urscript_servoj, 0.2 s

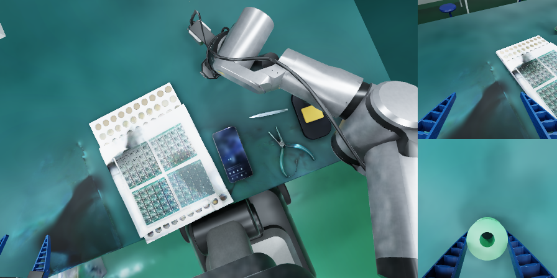R joints -56 -41 53 -68 123 -59 103, 508 -172 32, 30 14 -94, 42 -91 0, 54. L joints 29 24 54 -122 -87 -78 -37, 245 419 213, 76 -30 -58, -37 -93 -1, 101. Camera 280 -117 741, 4 7 -100, -39 -92 -8
servoj([-0.9749, -0.7147, 0.9289, -1.1866, 2.1496, -1.0320, 1.7995]) # right
rq_move(120) # right
servoj([0.5109, 0.4264, 0.9490, -2.1337, -1.5262, -1.3641, -0.6489]) # left
rq_move(0) # left

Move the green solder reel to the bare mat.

servoj([-0.9863, -0.7006, 0.9233, -1.1459, 2.1372, -1.0181, 1.7733]) # right
rq_move(143) # right
